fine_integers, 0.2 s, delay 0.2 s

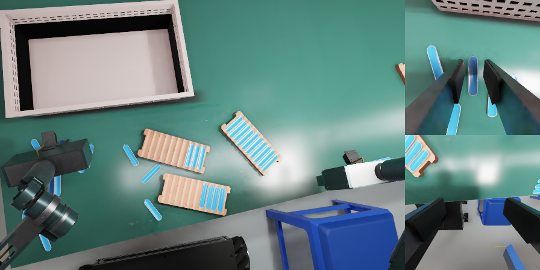R 421 -426 116, -2 -2 -100, -1 -100 2, 80. L 596 214 26, 42 5 -90, 11 -99 0, 25. Camera 444 3 797, 17 -17 -97, -15 -98 15
42079,-42625,11627,31216,-114,-358,8000,59641,21385,2581,-30388,-1695,-6805,2486

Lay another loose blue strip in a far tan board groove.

42076,-42637,11626,31212,-111,-359,8000,59490,21347,2064,-30447,-1649,-6821,2332
